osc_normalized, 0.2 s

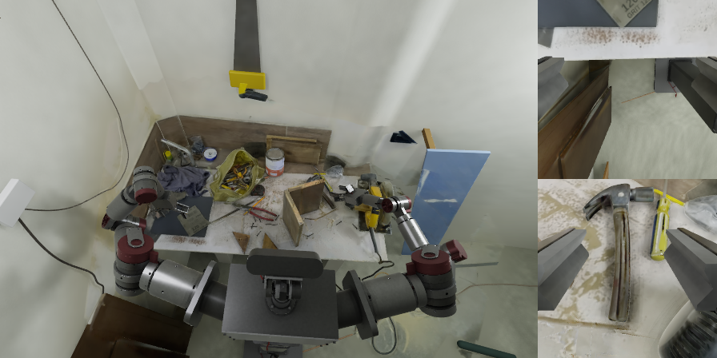R 583 -280 137, 57 46 -68, 61 -79 -2, 54. L 321 461 300, 2 -1 -100, -3 -100 1, 82. Camera -183 17 1441, 53 4 -85, 6 -100 -1

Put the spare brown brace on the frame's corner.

[-0.155, -0.147, 0.236, 0.022, -0.034, -0.042, -0.46, 0.000, 0.000, 0.000, 0.000, 0.000, 0.000, -0.99]
